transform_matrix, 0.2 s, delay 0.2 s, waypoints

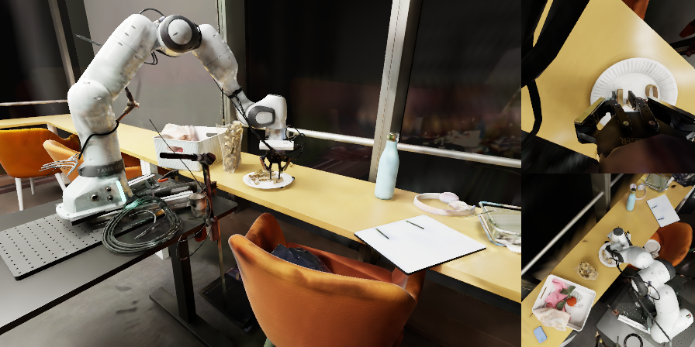R 589 -252 42, -1 0 -100, -59 81 1, 34. Camera -306 -961 466, 70 62 -34, 66 -75 -1
matrix: -0.809 -0.588 -0.011 0.589 -0.588 0.809 0.002 -0.252 0.008 0.008 -1.000 0.042; gripper: 0.034

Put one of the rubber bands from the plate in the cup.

matrix: -0.807 -0.590 0.002 0.589 -0.590 0.807 -0.003 -0.252 0.000 -0.003 -1.000 0.026
